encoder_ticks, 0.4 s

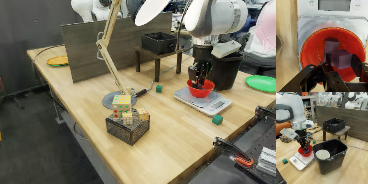R joints 34 13 -35 -151 21 160 -23, 417 -41 82, -1 -1 -100, -3 100 -1, 39. Camera 27 563 433, 70 -52 -49, -61 -79 -2
2433,2190,1651,325,2282,3873,1782,39

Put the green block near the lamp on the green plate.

2440,2066,1591,332,2236,3812,1656,59
